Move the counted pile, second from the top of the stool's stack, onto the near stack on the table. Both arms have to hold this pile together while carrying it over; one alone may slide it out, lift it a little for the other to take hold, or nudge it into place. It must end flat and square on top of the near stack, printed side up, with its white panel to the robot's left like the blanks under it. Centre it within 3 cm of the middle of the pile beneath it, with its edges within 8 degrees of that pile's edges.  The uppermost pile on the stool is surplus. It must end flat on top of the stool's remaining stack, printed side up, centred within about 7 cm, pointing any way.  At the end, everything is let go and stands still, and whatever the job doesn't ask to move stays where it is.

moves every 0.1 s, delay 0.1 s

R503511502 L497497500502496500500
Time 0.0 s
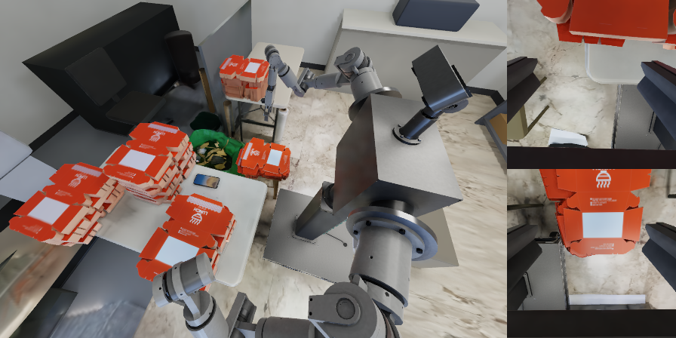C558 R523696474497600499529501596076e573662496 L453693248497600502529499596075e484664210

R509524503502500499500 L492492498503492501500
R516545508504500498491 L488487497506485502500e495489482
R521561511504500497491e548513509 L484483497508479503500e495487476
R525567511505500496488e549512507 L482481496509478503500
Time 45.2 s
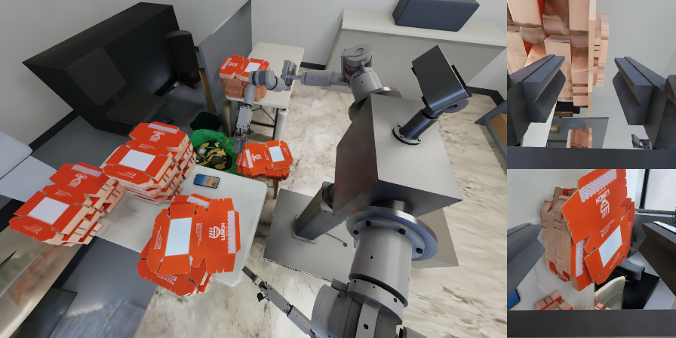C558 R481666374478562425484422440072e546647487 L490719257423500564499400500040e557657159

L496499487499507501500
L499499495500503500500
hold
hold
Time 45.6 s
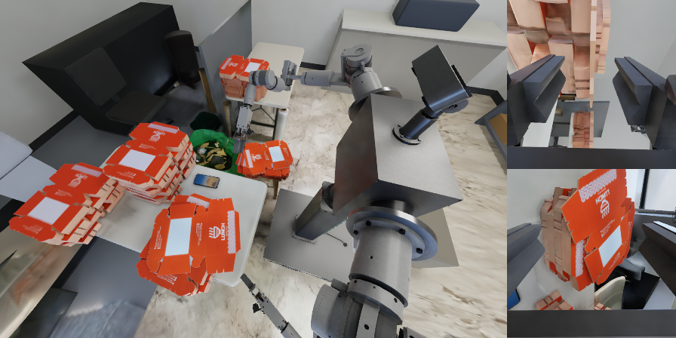C558 R481666374478562425484422440072e546647487 L489719252429501571500400501040e549652154

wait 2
L494500505500502500496
L487500510500504500500
L479500517500507500486
L473500522500509500489
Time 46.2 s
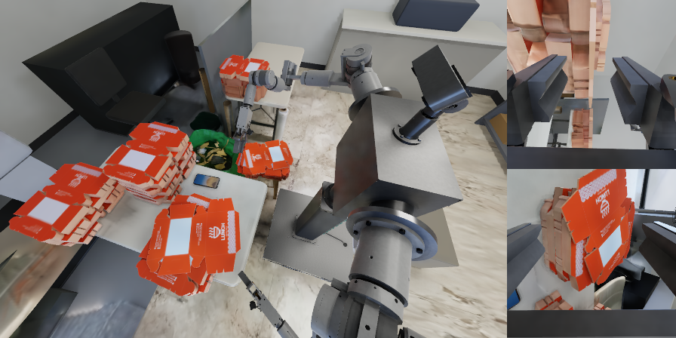C558 R481666374478562425484422440072e546647487 L485719255432501574499400500034e546652155

L478499517500507501489
L485498511500505501500
L492500508500502500478
L496500505500500500480
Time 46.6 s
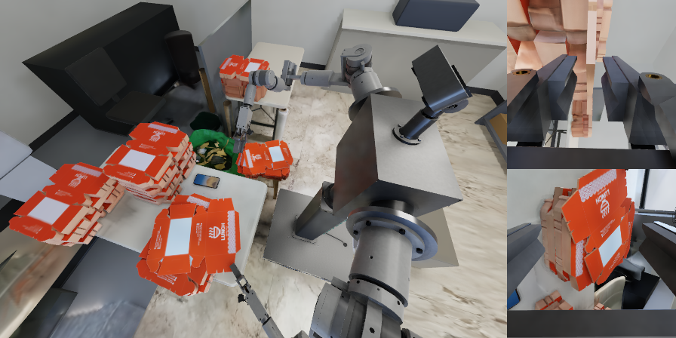C558 R481666374478562425484422440072e546647487 L477719261439500579500400500015e537652156

L498499502500500500491
L499499501499500500495
L501498504499498500495
L503498507499495499495
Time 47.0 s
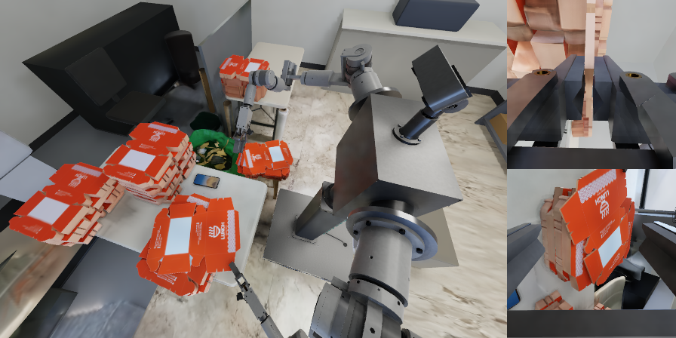C558 R481666374478562425484422440072e546647487 L476718263439500579500400500006e537653156

L505493513499490498495
L507489518499487497495
L508490523499484497495
L507492526500482497495e563529528
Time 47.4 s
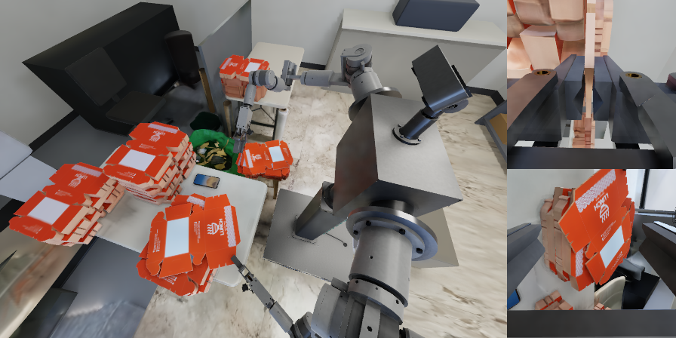C558 R481666374478562425484422440072e546647487 L478715270428504569498400503006e548657159

L506496528501482497495e564534542
L504499528501481499495
L502500530502481499495
L500499531501482499495
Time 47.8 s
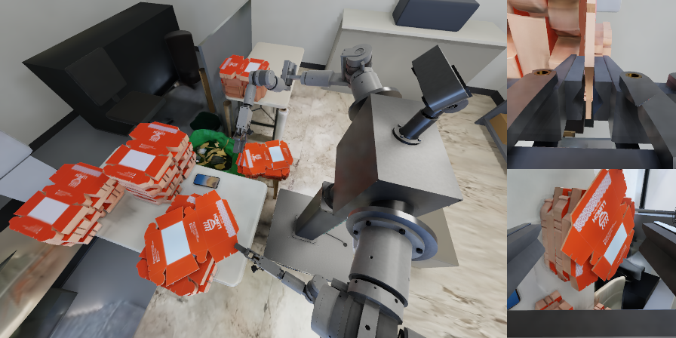C558 R481666374478562425484422440072e546647487 L480713282412505547495400503006e572671178

L497499531501482499495
L495499532502481500495
L492499532501481500495
L490498532501481500495
